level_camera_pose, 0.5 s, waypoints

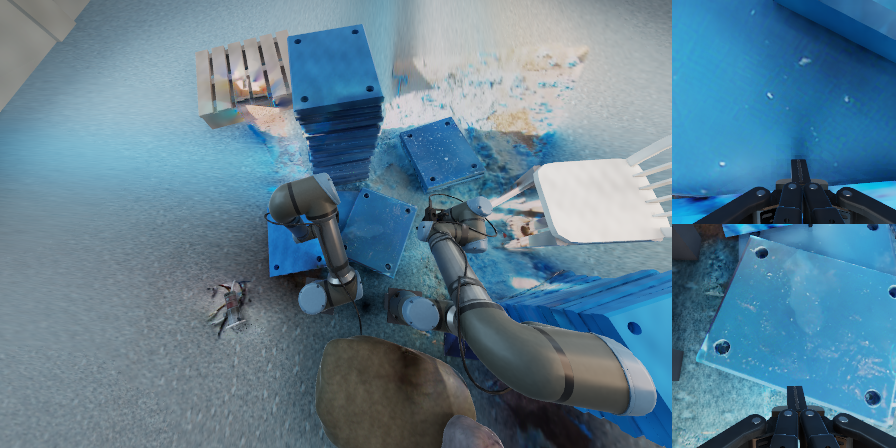R 359 931 262, -37 93 3, 8 0 100, 1. L -137 1234 383, 1 100 1, 4 1 -100, 0. Camera 1317, -6 95 30, 100 6 0
R590733315463593503508500600001 L466808346501600501504501400000

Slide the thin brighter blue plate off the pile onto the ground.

R590733315463593503508500600000 L462808345500600501507501400000
